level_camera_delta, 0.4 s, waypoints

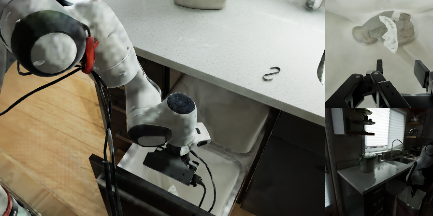R 41 986 531, -1 100 -1, -89 0 46, 45. Camera 783, 0 78 63, 100 0 0

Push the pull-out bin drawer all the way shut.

R516505504502502499539
